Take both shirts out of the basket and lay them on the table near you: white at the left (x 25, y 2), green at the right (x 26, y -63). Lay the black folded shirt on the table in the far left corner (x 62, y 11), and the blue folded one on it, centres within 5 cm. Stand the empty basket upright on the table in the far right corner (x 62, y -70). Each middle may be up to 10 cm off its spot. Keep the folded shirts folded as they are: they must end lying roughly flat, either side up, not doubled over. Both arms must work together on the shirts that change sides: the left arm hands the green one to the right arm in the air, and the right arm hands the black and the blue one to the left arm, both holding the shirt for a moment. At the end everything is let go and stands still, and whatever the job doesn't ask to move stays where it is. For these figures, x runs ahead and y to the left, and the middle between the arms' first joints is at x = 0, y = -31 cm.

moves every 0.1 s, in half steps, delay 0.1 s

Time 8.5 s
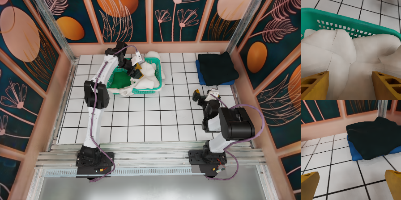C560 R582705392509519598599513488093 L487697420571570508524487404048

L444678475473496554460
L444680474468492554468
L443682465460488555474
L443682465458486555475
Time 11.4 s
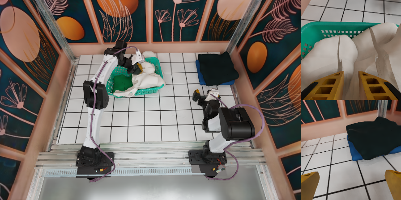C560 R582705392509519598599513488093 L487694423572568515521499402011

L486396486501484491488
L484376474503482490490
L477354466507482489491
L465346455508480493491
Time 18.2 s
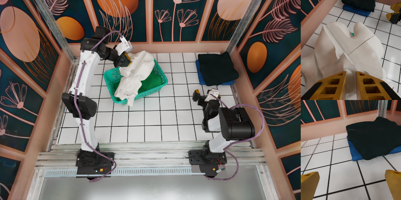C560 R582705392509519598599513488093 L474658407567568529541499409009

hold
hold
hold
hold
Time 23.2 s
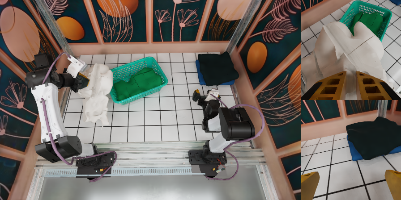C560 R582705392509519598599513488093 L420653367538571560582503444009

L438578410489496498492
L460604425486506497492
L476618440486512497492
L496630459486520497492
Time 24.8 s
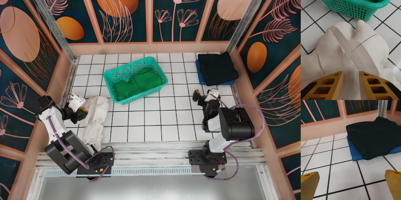C560 R582705392509519598599513488093 L412696353540575552576505435050

L507536483487498492540
L505532483487498492540
L502524489488498496522
L500514494493500498500
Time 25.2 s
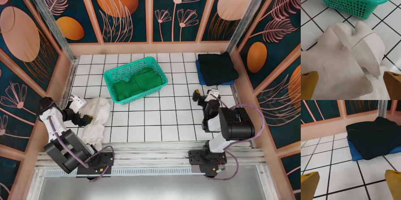C560 R582705392509519598599513488093 L413700352542576550576500435092

L501506496
L501506496
L499504496
hold
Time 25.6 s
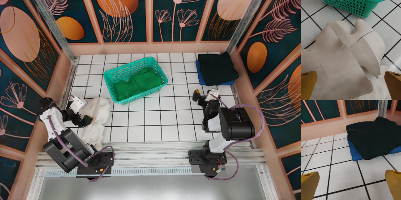C560 R582705392509519598599513488093 L413700352542577549576500435092

hold
hold
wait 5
L497474499
L496448499
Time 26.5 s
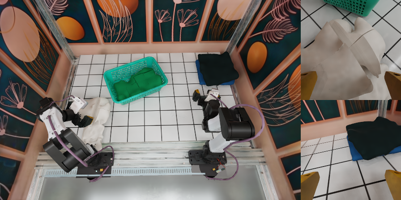C560 R582705392509519598599513488093 L412701352541577548576500435092

L494404502
L496372506
L533374522499506496500
L572390536495510491500
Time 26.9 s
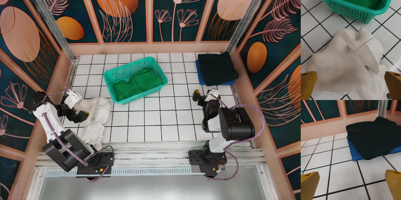C560 R582705392509519598599513488093 L411681356539576551575506434092

L613428553493514488500
L624454566493512486500
L620468578494506489500
L609466597502502493500
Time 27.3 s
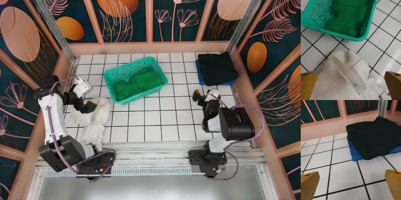C560 R582705392509519598599513488093 L431676362550576540564497424092

L606462613509500495500
L605460620513500495500
L603474627513500495500
L601486632516502496500
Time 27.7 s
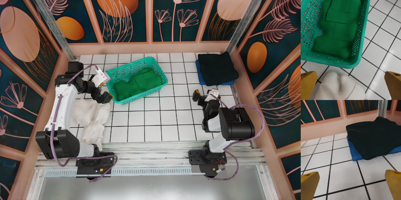C560 R582705392509519598599513488093 L449675376555576534558495419092

L591512635516502496500
L586528637516504496500
L573538631518504496500
L567538627519506495500
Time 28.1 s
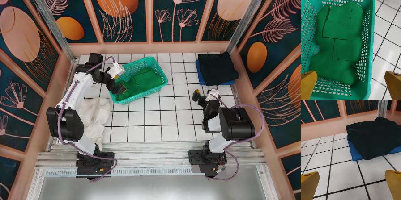C560 R582705392509519598599513488093 L463685393557577529553492416092

L556522607521504494500
L549508595521504494500
L535488568519502495500
L526474548519500495500
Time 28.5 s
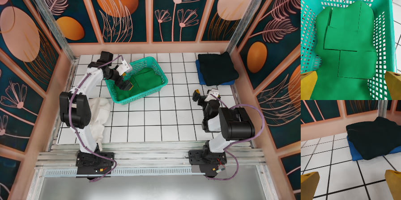C560 R582705392509519598599513488093 L468693404558576529550494414092

L520470533518500496500
L518470527516498496500
L518472526514498497500
L518472526514498497500
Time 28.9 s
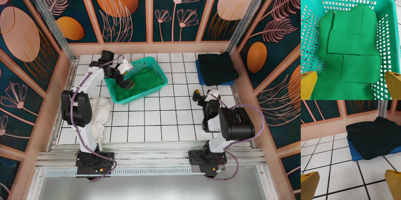C560 R582705392509519598599513488093 L469692405558575531550496414092

L514474522512500498500
L508482516509500497500
L502492510
hold
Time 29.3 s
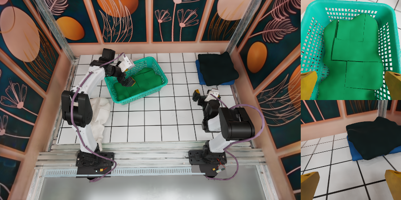C560 R582705392509519598599513488093 L471689408559573534550500414092

hold
L499504498
L499504498
L499504498
L499504498
L499504498
L499504498
L499504498
L499504498
L499504498
L501504497
L501504497
L501502497
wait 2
L513522508496502506500
L525540521493504511500
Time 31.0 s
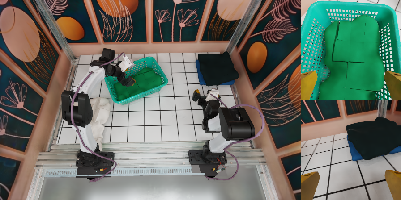C560 R582705392509519598599513488093 L471690408559573534551499414092

L538562535490506519500
L548570540490508525500
L546572539489508529500
L541574536488506532500
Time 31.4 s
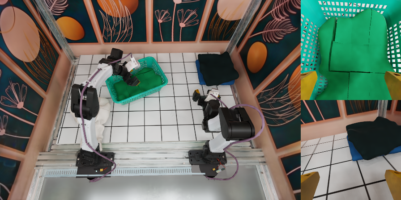C560 R582705392509519598599513488093 L481703417555579527546498411092

L515582512484504531500
L491592486477502532500
L469600460470500530500
L463600456472500529500
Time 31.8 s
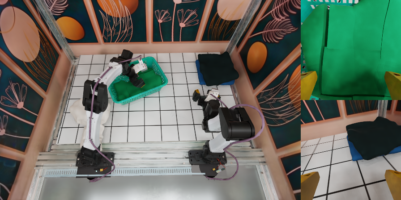C560 R582705392509519598599513488093 L482717417546587517546493412092

L464600453472500527500
L461610446468500529500
L459622440464498530500
L457636433460498531500
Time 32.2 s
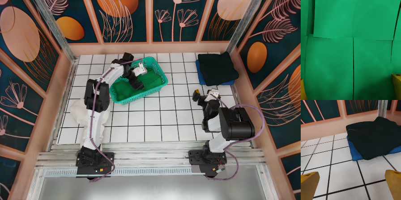C560 R582705392509519598599513488093 L481720417544588516546493411092

L457628433460498531500
L456624431460498531500
L456620431462498531500
L456620431462498531500
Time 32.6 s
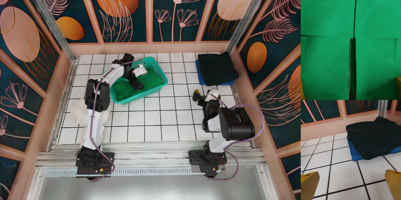C560 R582705392509519598599513488093 L481721417544589516546493411092

L456620431461498529460
L456620431460498529460
L460620423457498528460
L464618411453500528460
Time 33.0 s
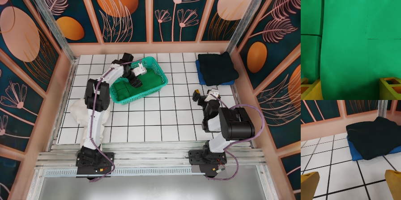C560 R582705392509519598599513488093 L480721421542588521547498412038

L466616406453500528460
L468618399448500527470
L469620396448502527487
L469618396448502527500
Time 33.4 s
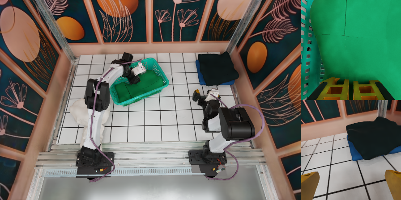C560 R582705392509519598599513488093 L479722421542588522548499412000

L469616396448502527500
L469616396448502527500
L469616396448502527500
L471616396448502527500
L469616396448502527500
L469616396448502527500
L471616396448502527500
L471616396448502527500
L471616396448502527500
L471616396448502527500
L471616396448502527500
L471616396447502525500
L471616396447502525500
L471616396448502527500
L469616396448502527500
L469616396448502527500
L476596409457502522500
L480578422465502515500
L489546445479504507500
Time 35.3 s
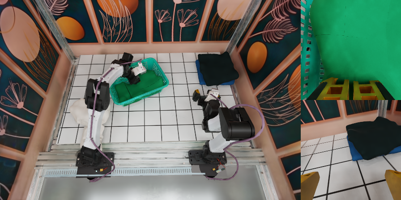C560 R582705392509519598599513488093 L479722421542588522548500412000

L497512469495506498500
L499478475498506494519
L502444482503508490519
L502420470503506490540
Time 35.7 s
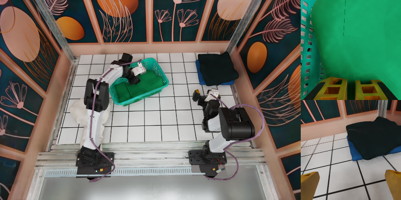C560 R582705392509519598599513488093 L480720421545586523547499412018

L500402458505506490540
L503392450507506489540
L504392452508504487540
L504418464507504489530
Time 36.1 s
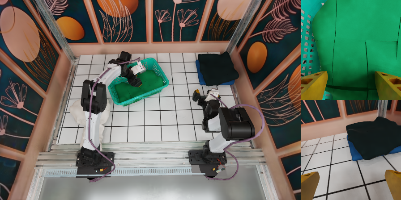C560 R582705392509519598599513488093 L480710417549584525546500411078

L501448474502502493515
L501468480
L500476481
L498476482
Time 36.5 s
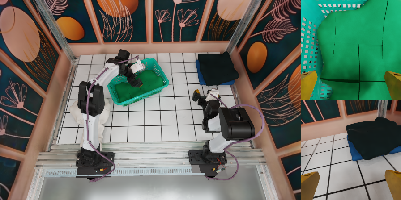C560 R582705392509519598599513488093 L481706416551582526545500411092

L498476482
L498476484
L500474489
L501482496
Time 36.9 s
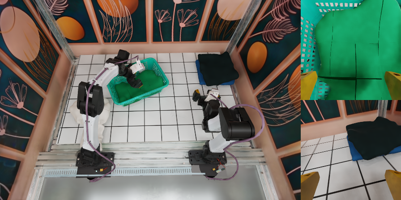C560 R582705392509519598599513488093 L481704414551582525545499410092

L499494498
hold
L500506500
L500506500
